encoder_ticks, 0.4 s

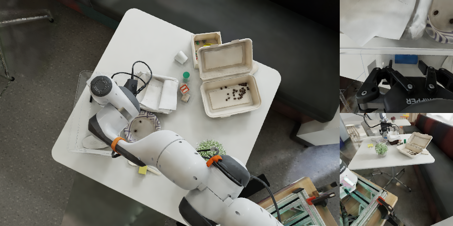R joints 23 68 -6 -53 6 126 -39, 761 273 33, 8 4 -100, -82 57 -5, 73. Camera 419 194 1244, 16 -9 -98, -48 -88 0
2304,2819,1983,1448,2120,3477,1608,73

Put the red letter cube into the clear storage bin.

2307,2738,1982,1386,2119,3454,1592,73
